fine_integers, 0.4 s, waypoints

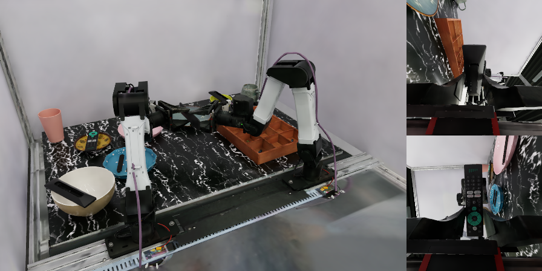R 340 -11 156, 71 70 -1, -1 0 -100, 44. L 381 10 156, 22 -98 -1, 1 0 100, 45. Camera -633 421 705, 78 -37 -51, -44 -90 0
34028,-1078,15577,-14867,6219,-6147,4368,38093,980,15598,15686,1791,1685,4482

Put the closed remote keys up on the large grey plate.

33955,-1115,15603,-14859,6213,-6151,2866,38080,1996,15604,15678,1805,1670,6482
